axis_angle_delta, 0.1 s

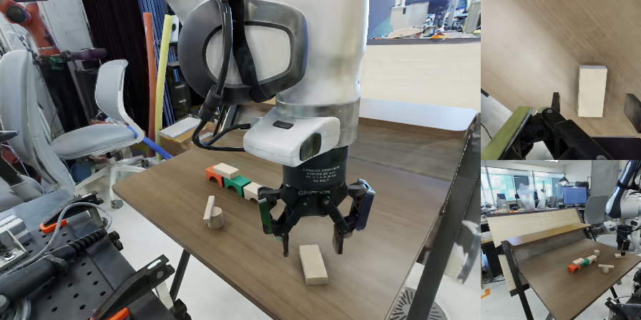R 530 -231 39, -2 0 -100, 72 -69 -2, 69. Camera 283 -398 334, 57 69 -45, 74 -67 -10

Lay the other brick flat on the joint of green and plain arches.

position: 0.2 -0.3 -0.3; rotation: 0.02 -0.95 -0.31 1.0; gripper: 6.8
